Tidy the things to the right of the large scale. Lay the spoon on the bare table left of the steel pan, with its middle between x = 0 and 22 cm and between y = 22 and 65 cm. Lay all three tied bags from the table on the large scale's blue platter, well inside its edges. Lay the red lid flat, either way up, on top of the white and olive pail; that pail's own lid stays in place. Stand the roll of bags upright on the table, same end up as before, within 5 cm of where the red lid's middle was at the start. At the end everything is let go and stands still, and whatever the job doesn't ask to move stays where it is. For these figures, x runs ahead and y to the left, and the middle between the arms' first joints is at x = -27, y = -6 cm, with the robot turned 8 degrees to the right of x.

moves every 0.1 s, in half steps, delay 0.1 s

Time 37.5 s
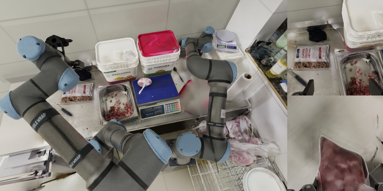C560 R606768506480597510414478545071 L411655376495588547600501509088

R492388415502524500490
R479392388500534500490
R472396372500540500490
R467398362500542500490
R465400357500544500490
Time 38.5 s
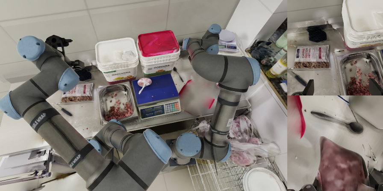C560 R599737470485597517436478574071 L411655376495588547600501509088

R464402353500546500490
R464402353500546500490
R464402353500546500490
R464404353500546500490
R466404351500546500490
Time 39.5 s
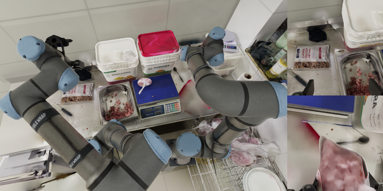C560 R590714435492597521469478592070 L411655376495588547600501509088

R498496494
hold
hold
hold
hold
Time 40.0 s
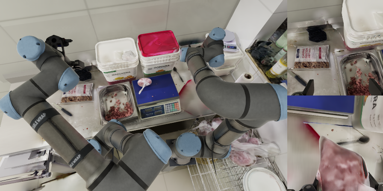C560 R590714434493597522470477593070 L411655376495588547600501509088

hold
R476516502
R410558502498498500490
R324610490
R248658465
R282636464
R264648434
R331606445
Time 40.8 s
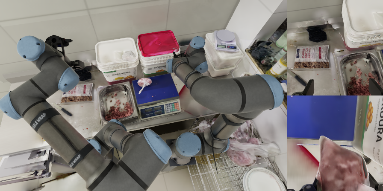C560 R562731432493597521469477592070 L411655376495588547600501509088

R330606429
R362588433
R399564445
R436542462
R467524478
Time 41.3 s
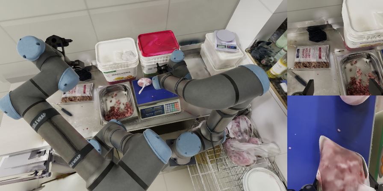C560 R540744423493597521469477592070 L411655376495588547600501509088

R485512489
R494508496
R498504498
hold
hold
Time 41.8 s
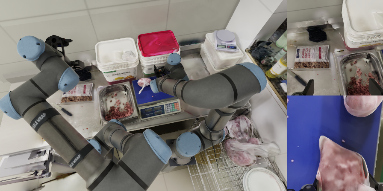C560 R538746421493597521469478592070 L411655376495588547600501509088

hold
hold
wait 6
R498512500
R498524500
R498530500
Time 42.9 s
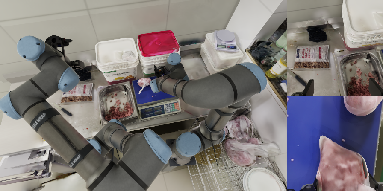C560 R538746421493597521469478592070 L411655376495588547600501509088

R500532498
R500528498
R500520498
R500516498
R500510498500500500518
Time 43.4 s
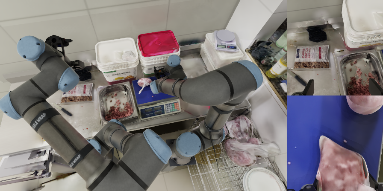C560 R538750422493597521469477592070 L411655376495588547600501509088

R500508498500500498518
R500506498500500498518
R500504498500500498518
R500504498500500500517
hold
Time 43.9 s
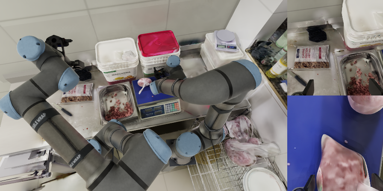C560 R538750421493597521469478592088 L411655376495588547600501509088

hold
hold
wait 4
R502474494
R505450488
R507414482
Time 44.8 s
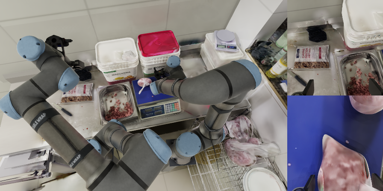C560 R539750421493597521469478592088 L411655376495588547600501509088

R508386476
R505404480
R503428486
R501458492
R500478496
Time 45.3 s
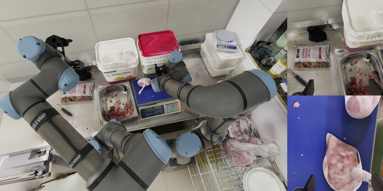C560 R540737418493597521469478592088 L411655376495588547600501509088

R500488500
R500492500
R498496502
R498498502
hold
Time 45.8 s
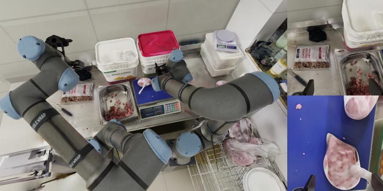C560 R539735418493597521469478592088 L411655376495588547600501509088

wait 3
R510500505500504500500
R539492519498510498500
R582482539496520498500
R638468559492530497500
R697454575488542497500
R759442577486552497500
